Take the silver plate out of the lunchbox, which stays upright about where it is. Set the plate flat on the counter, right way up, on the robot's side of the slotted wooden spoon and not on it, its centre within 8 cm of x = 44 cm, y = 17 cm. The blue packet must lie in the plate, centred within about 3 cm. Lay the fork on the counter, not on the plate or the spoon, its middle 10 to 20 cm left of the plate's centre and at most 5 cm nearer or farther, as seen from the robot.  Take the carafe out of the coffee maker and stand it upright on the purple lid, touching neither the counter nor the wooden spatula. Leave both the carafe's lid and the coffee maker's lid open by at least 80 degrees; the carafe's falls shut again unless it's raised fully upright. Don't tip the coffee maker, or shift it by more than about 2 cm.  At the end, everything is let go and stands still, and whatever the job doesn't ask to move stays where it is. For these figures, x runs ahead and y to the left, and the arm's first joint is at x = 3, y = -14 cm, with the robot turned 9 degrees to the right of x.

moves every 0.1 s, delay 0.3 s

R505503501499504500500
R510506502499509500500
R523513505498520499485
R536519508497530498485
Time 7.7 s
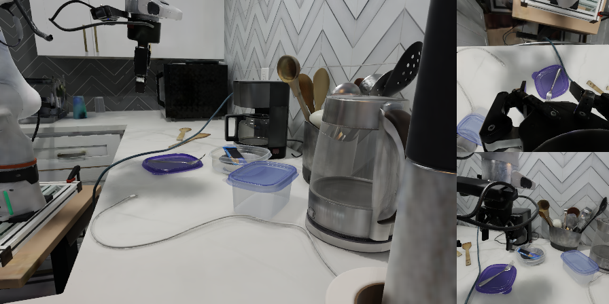C515 R445511434485598510479486597087e341439459

R549526511496539497474
R556530513495545497484
R559532513495548497473
R560531512495548497480
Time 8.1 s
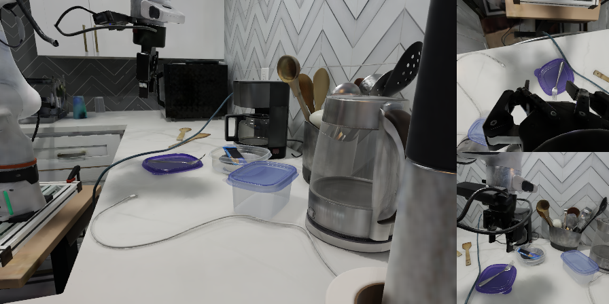C515 R450514434487599510497489599073e344439459

R557528511496545497475
R555526510496542497484
R559533511496544497480
R564540512496547496488
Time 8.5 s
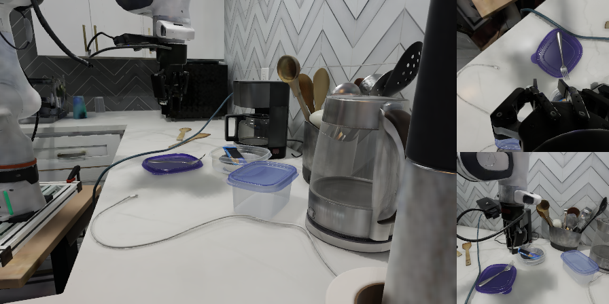C515 R465525438494599508542495591045e353440460

R562544512496543497491
R558545511497537497495
R546535508498527498494
R536524505499520498500
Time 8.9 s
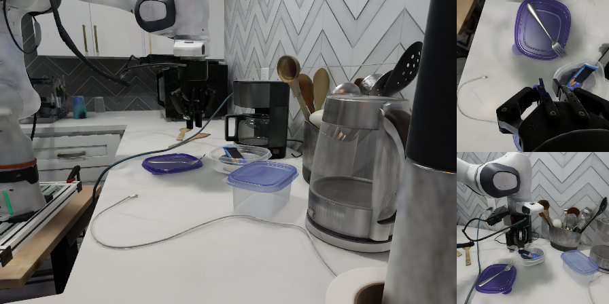C515 R480535441500600504576497565024e364444461

R524510503500512498500
R516500502501508498500
R511495502502505498500
R509494502502503498500
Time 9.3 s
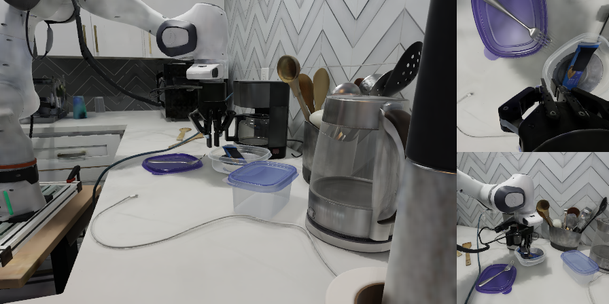C515 R491548443501600500590499543017e375449463

R507495502502503498500
R506497501501502499500
R505498500
R504499500
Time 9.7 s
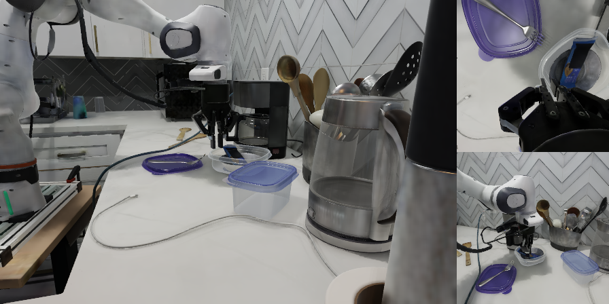C515 R493548443502600500592498540017e377450464

R502500499
hold
hold
hold
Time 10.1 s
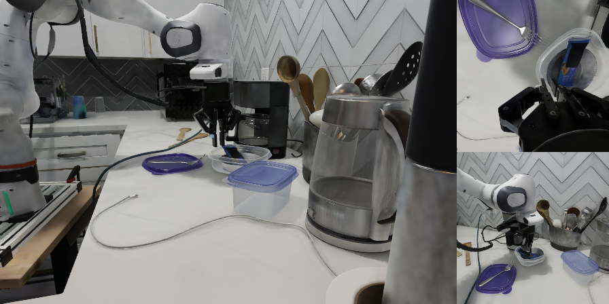C515 R494547444503600501592497538017e377450464

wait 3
R500501509500504500500
R502503518500508500500
R502503517500507500500
R501503513500504500500
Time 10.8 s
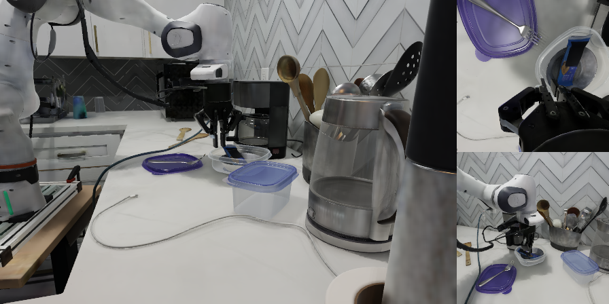C515 R494547443503600501593497538017e378450464

R501510505
R501517501
R501523500
R502526500
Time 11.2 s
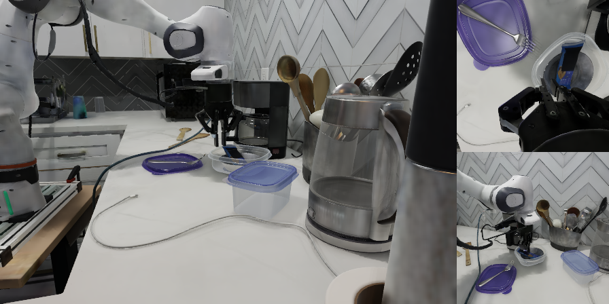C515 R495548448503600501594497533017e378451465

R501526500
R500525500
R499521501502500495500
R499518501503500491500
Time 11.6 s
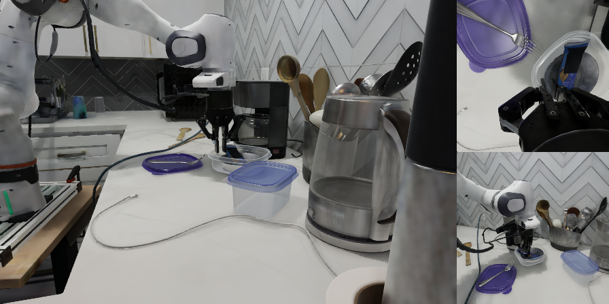C515 R495553448502600500595498532017e380452465

R498514501504500488500
R495510501504499486500
R492505501503498489500
R489499502502497493500
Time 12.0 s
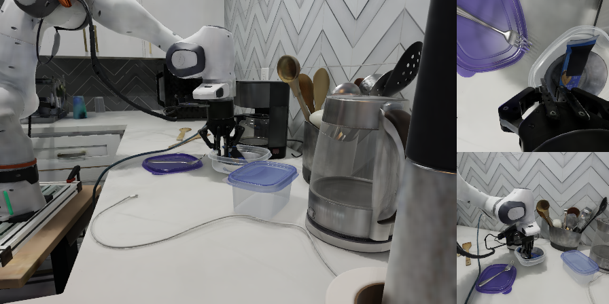C515 R497559448506600502595494530017e382453465

R487496504502497496500
R488497504501497498500
R489498503501497498500
R490499503501497498500
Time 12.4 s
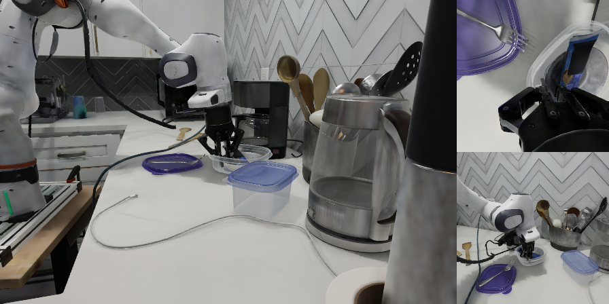C515 R498562447514599504595485529017e380452465

R490499503501497498500
R492499502
R494500501
R497501501
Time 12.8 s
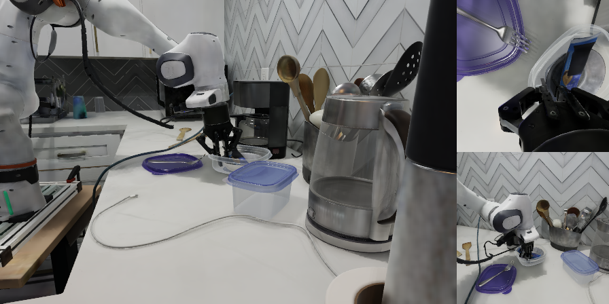C515 R497561448516599504594484530017e379451465

hold
R502501500
R503501500
R503501499
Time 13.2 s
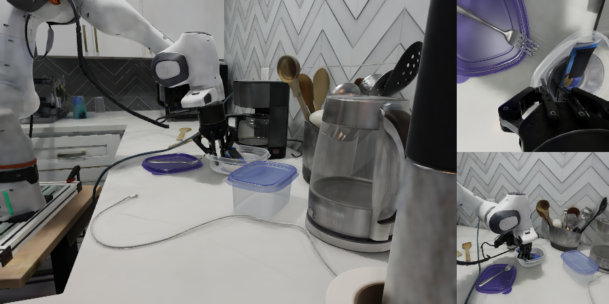C515 R495561448517598505593483532017e376450464

R503501499
R503501499
R503501499
R503501499
R503501499
R503501499500501501483
R503501499500501501483
R503501499500501500486
R501502500500500501493
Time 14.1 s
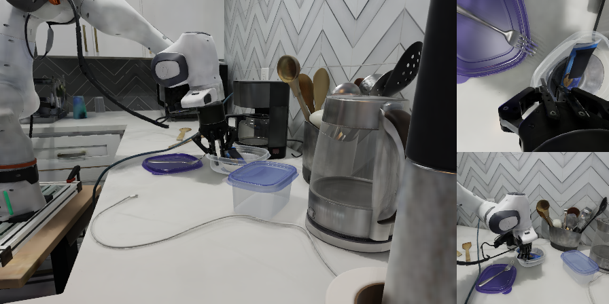C515 R495561448517598505593482532015e376449464

R499504501500500501493
R499503501500500501493
R499503501
R499503501
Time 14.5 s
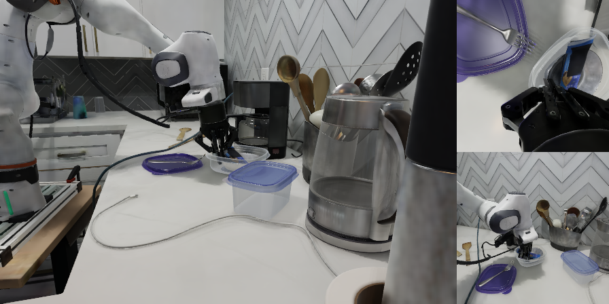C515 R496560448517598505593482531007e377450464

R499503501
R499503501
R499503501
R498502501
R498499501501500496494
R499496501503500492494
R499491501505500486494
R498485499505499481494
R494476499506499477494
R491467499506500475495
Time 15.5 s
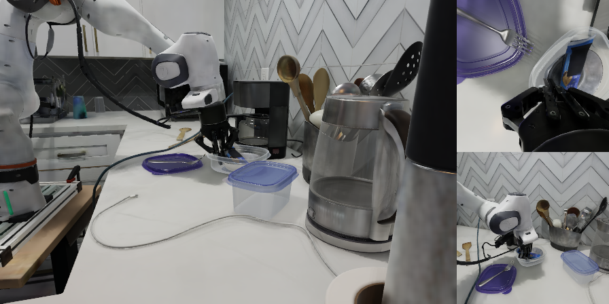C515 R497561448520598507593479530006e377450464

R487453496506497476495
R484441494505494477496
R471440488503491482500
R460443483501491487500
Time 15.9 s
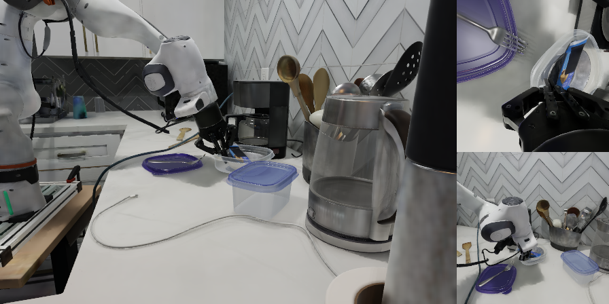C515 R500559449538591515587459527004e373448463

R456455486499493492500
R457466491499495495498
R467475497499497496498
R475481500499498497498
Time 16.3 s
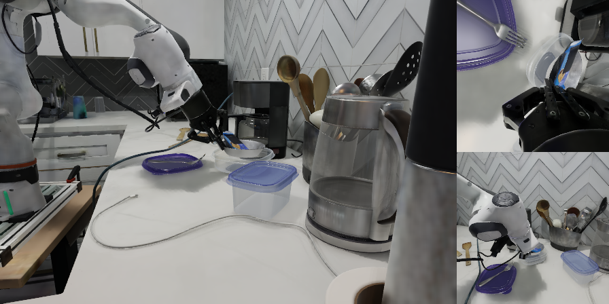C515 R496548446549584522578446531002e364444461

R482484500499499497498
R486485499499499497498
R488485498499499497498
R489485498499499497498
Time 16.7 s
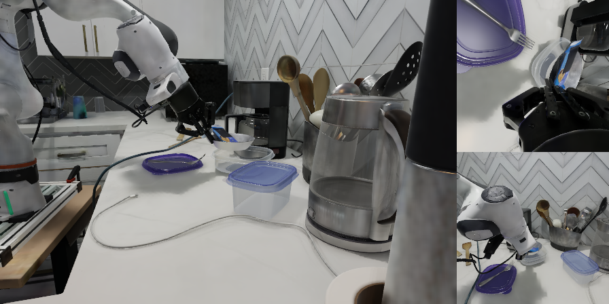C515 R489544444550583523577445533002e356441461

R490484498499499497498
R493486498
R495490498
R498496499
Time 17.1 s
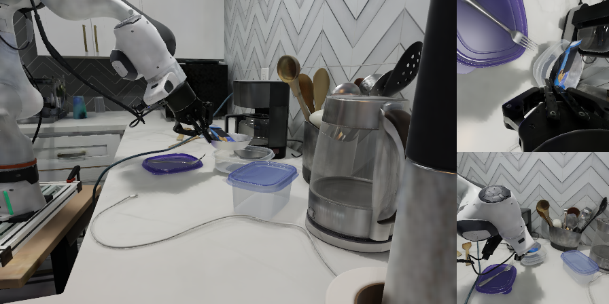C515 R488543445550583524576444534002e355441461

hold
R502503499
R503504498
R504503498
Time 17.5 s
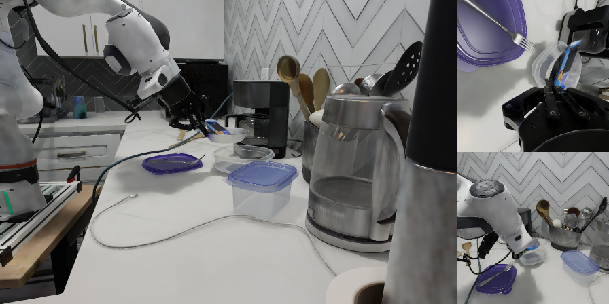C515 R486539444552582524574443534002e350440461

R504503498
R504503499
R504502499
R504501499
R505500499
R505499499
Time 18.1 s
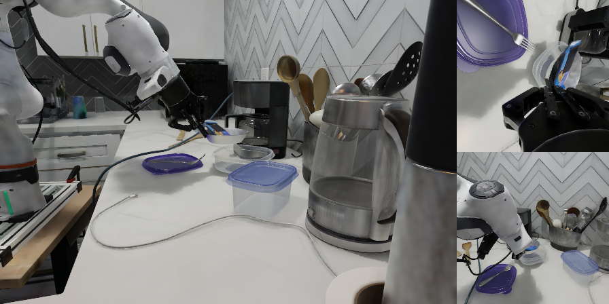C515 R485540444552582524575443534002e350440461

R504499499
R503499499
hold
hold
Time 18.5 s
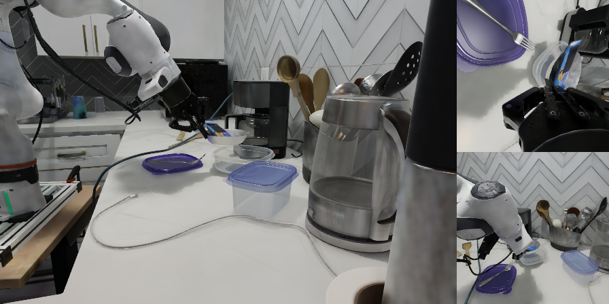C515 R486540444552582524575443534002e351440461

hold
hold
hold
R493499505500497500498
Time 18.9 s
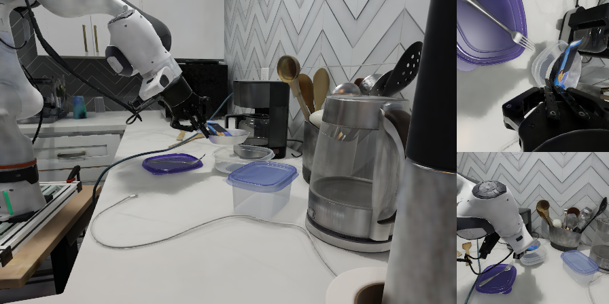C515 R487540444552582523575443534002e352440461

R487498510500494500498
R470496524500487500498
R454494537501480500498
R432490553502471501498
R416485563503465500498
R407484571503462500498
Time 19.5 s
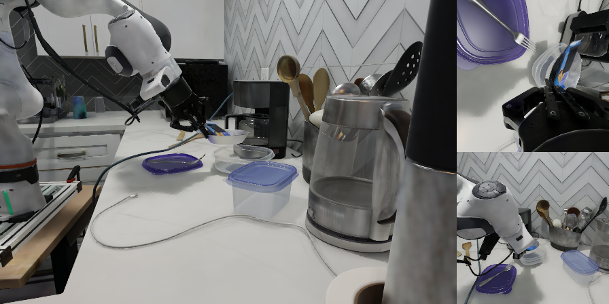C515 R485541446551582525572444540002e350440461

R404484576502462500498
R408490581502465499498
R414495584502468499498
R423501584501473499498
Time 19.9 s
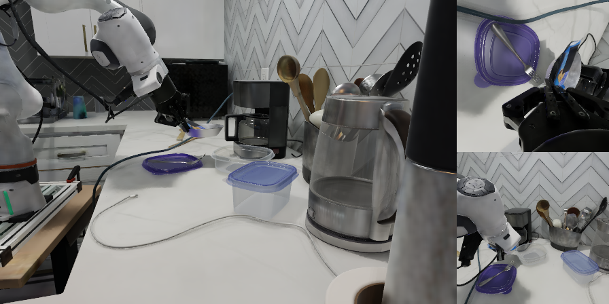C515 R467539463538583541556444561002e337438462

R430505583501477500498
R436509584500480500498
R441511585501482500498
R445513589502485500498
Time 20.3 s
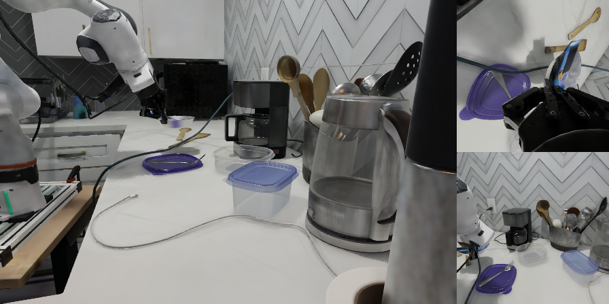C515 R447537487524582552534443575002e321440461

R450514590502488500498
R454517589502490499498
R456518588502491500498
R461527577501493501498
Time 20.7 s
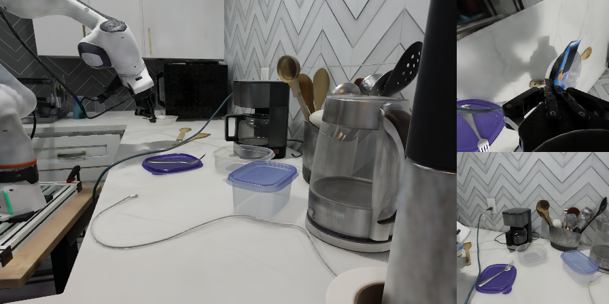C515 R431541513512583555518444581002e315441460

R467535567501495501498
R478544545
R486548528
R494543512
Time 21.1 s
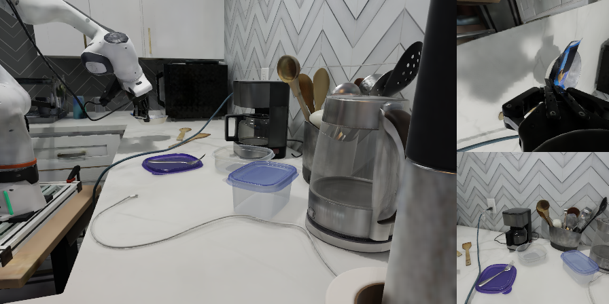C515 R418545539506582557506443582002e317440460

R498536504
R500523501
R500511502
R500503503501501500519
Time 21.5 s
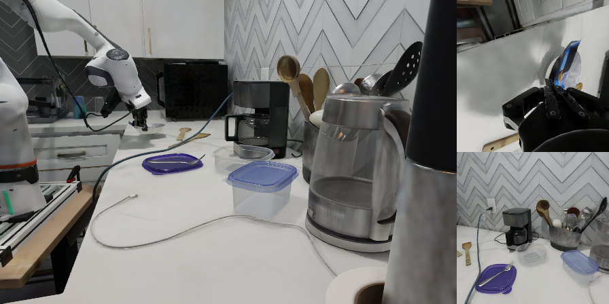C515 R413557548505582557505443582002e326439465

R499501502501501500519
R499501501501501500516
R498501501501501500507
R498502501
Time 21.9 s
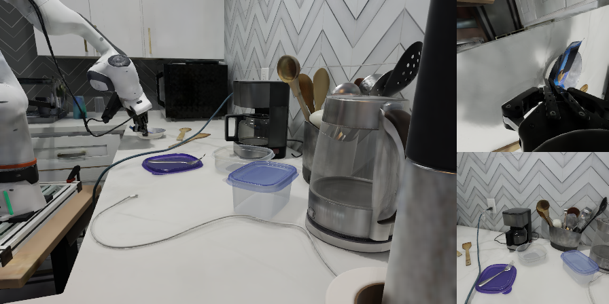C515 R414561548504582556506443582009e330438467

R498502500
R498502499
R498502499
R499502499
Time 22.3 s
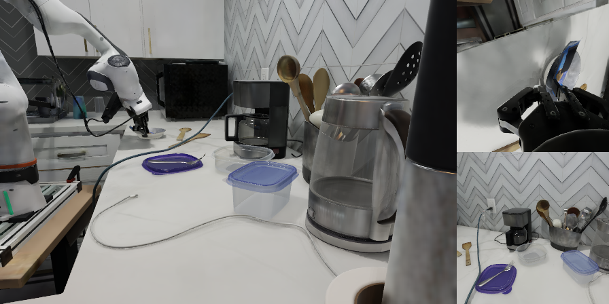C515 R414560549505582557506442582021e330438467

R499502498
R499501498
hold
hold
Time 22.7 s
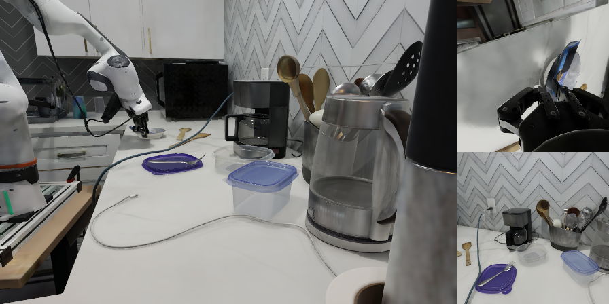C515 R414561549505582557506442582021e330438467

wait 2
R500491494
R499484489
R502471474498500500500
R503461461497501501500
R514461440491502503500
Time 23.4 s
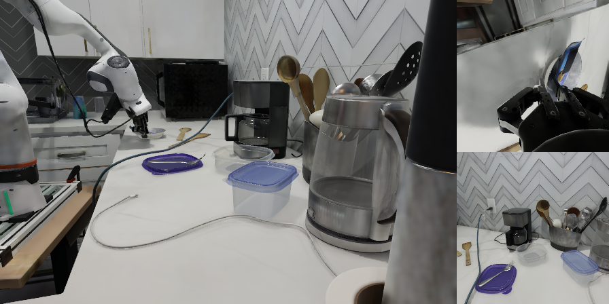C515 R414561549505582557506443582021e329439466

R523466424487503504500
R531474412482503505500
R537480408480504506500
R542482408478504506505
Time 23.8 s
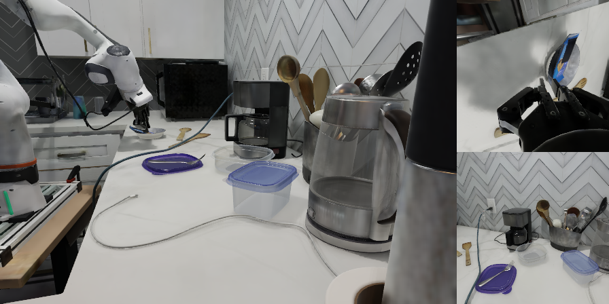C515 R418553539506585553505447585021e322439464

R545484409477504507505
R546486412478504507505
R546489414479505508500
R546496415480505508500
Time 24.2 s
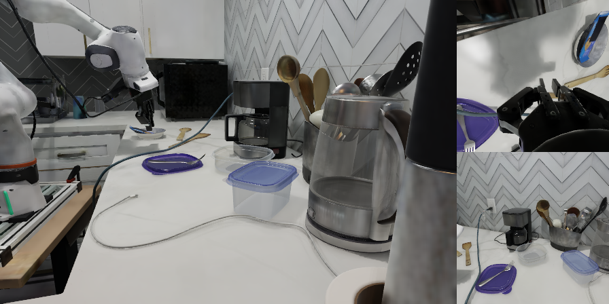C515 R430547512507593535507464593024e318440465

R545500415481505508500
R540507422483504507500
R535511429486504507500
R525511446489504507500
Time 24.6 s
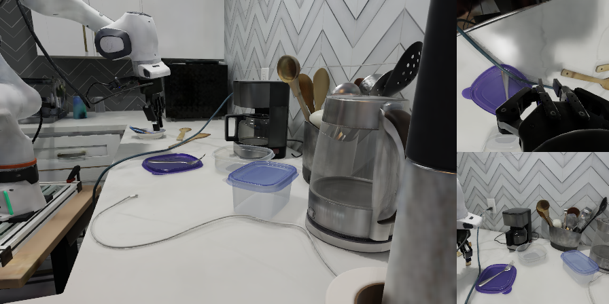C515 R443544488507598516510483598026e326439467

R518508458492504506500
R510504472494503505500
R505500481495503504500
R502497485496503503500
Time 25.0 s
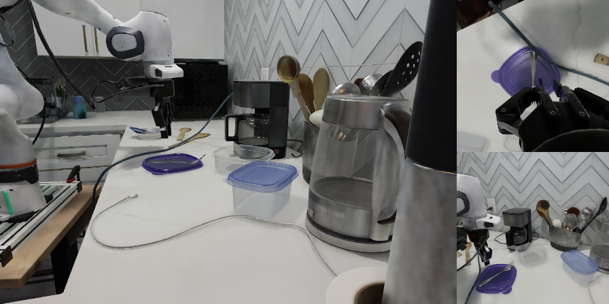C515 R453547471504600505512495599026e338438467

R500496486496503503500
R499496486496503503500
R499496486496503503500
R499497488497502503500
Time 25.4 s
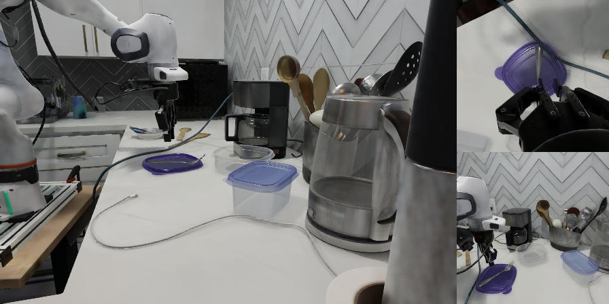C515 R455548468503600503512496599026e342439466

R499498492498502502500
R500500496
hold
hold
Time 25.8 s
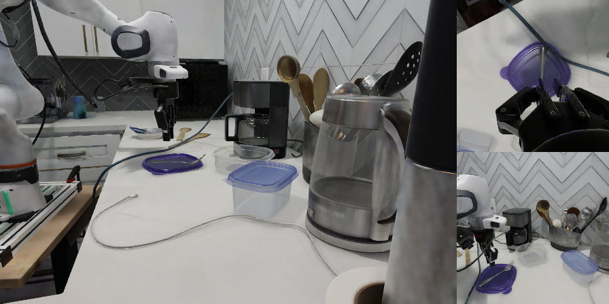C515 R455547465501600500514499599026e342439466

hold
hold
hold
hold
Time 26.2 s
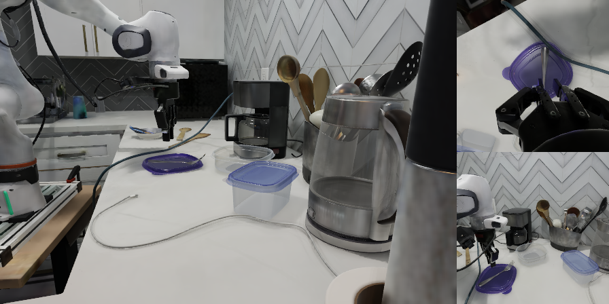C515 R455547464500600500515500599026e343439466

R497507502500499500500
R494516503500498500500
R491528504500497500500
R489539505500495499500
R492542505500495498500
R495541504500496498500
R498533503500496497500
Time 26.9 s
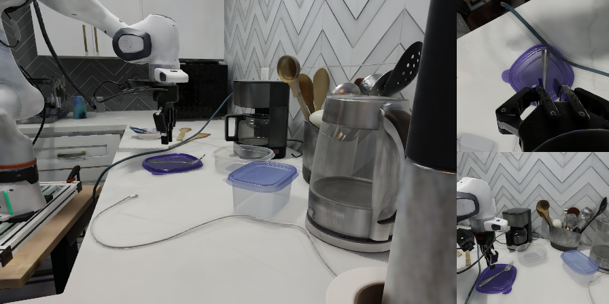C515 R453551465498600500515501599026e344439466

R500526502500497497500
R501519502500497497500
R501515502501497497500
R501510502501497497500
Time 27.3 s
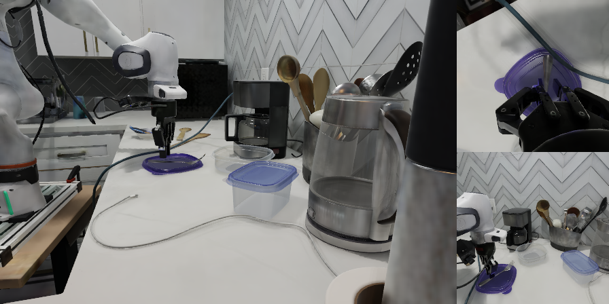C515 R451562465497600499513501599026e348439466

R501507502501497497500
R500505502500497496500
R500504502500498496500
R500504502500498497500
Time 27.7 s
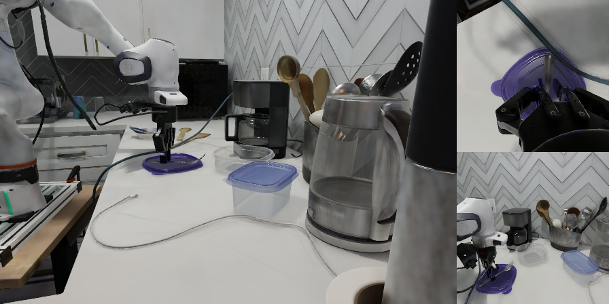C515 R452565465497600499513501599026e350440466

R499503502501498497500
R499503502501498497500
R497503502
R496503502
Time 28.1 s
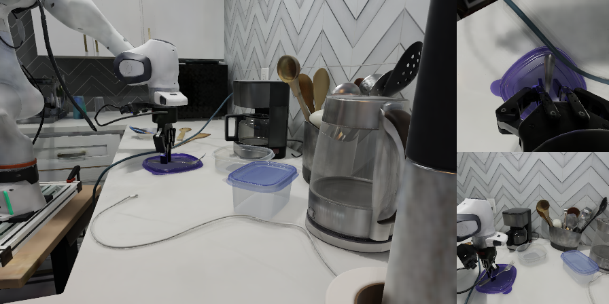C515 R452565465498600499513501599026e350440466

R495503502
R495503502
R495503502
R496503502
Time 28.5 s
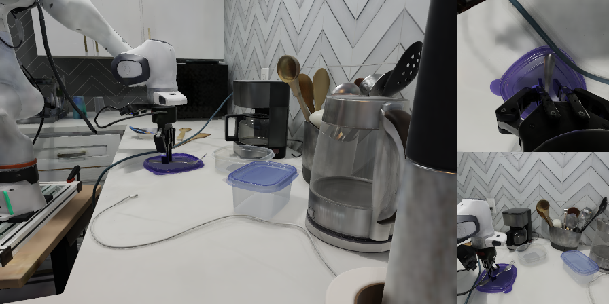C515 R453565465501600499511501599026e349440466

R497503502
R497503502
R497503502
R497503502501500502474
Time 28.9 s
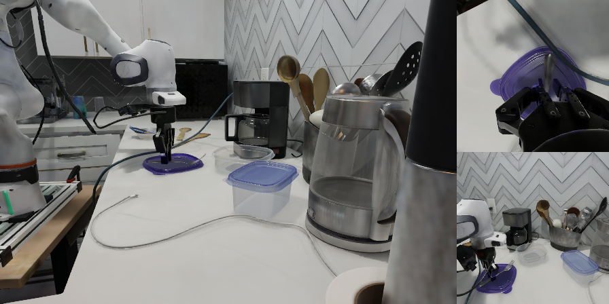C515 R452565465502600499511500599026e349439466

R498503502501500502474
R498503501501500502477
R498503499500501502486
R498503499500501502488
R498503499500501502488
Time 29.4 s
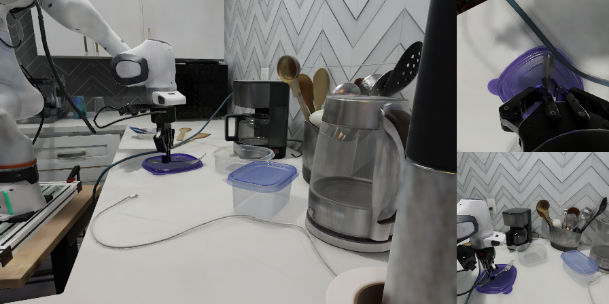C515 R452565466502600500510500599013e348439466

R498503499500501502488
R498503499
R498503499
R498503499
R498503499
R498503499
R498503499
R498499499500501498490
R498495499500501494490
R498492499499501490490
R497489499499501488490
R497489499499501491490
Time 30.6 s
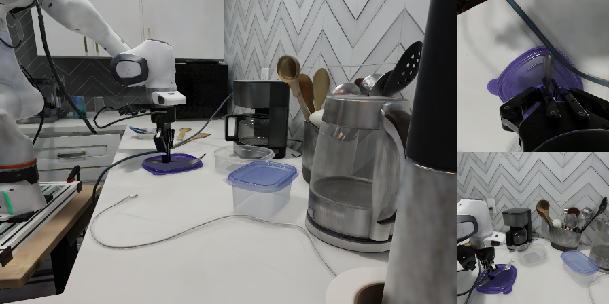C515 R452565466502600500510500599012e348439466

R498491500499501494490
R511491499499501496490
R525490499500501497490
R536484498500501498490
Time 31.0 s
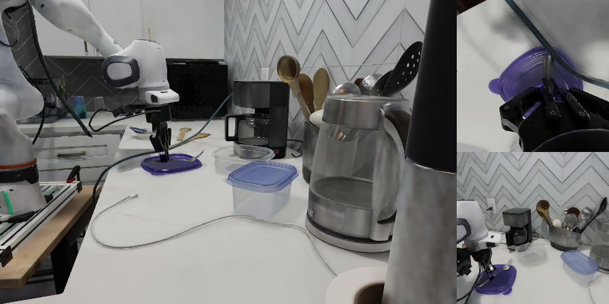C515 R451565465510600499510500599012e344439466

R546478496500501500490
R545461496500501503490
R539445495500501507490
R532444494500501507490
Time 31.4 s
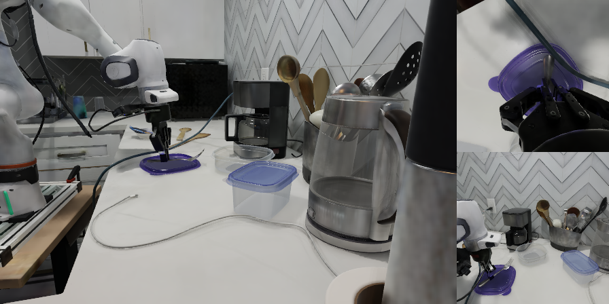C515 R453564466511599499510500599012e344439466

R526449493500501505490
R519465494500501503490
R514478494
R512486495
